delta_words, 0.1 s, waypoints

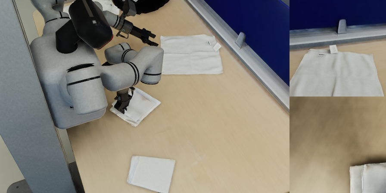R -88 1051 878, 0 100 1, 60 -1 80, 9. L 43 939 1216, 82 56 10, 14 -2 -99, 64. Camera 1082, 0 74 67, 100 0 0

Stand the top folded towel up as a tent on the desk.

R right 2 up 2 tipaway 0 close 9
